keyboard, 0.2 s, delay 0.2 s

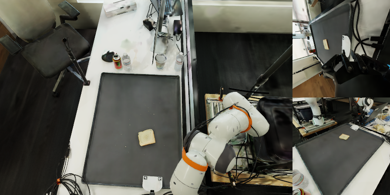R 26 1200 -9, 4 69 72, -2 72 -69, 30. Camera 1272, -1 89 45, 100 1 0

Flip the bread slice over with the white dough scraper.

> f4 w8 x1
